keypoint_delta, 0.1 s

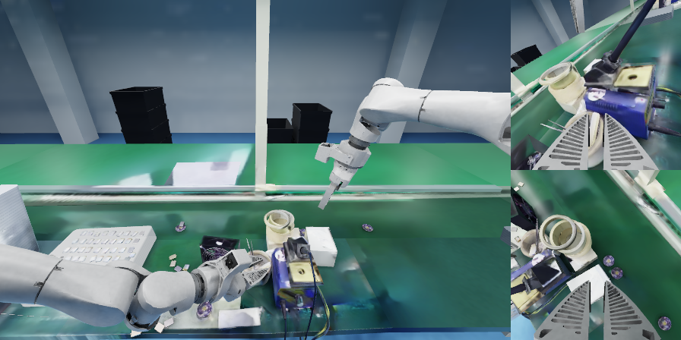R 242 435 594, -21 97 15, 57 0 82, 23. L 19 550 427, 61 51 61, 51 33 -79, 24. Base. Camera 652, 0 46 89, 100 0 0

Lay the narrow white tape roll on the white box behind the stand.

R469503507505502496504502497 L494493492502501497498498504 B500500499
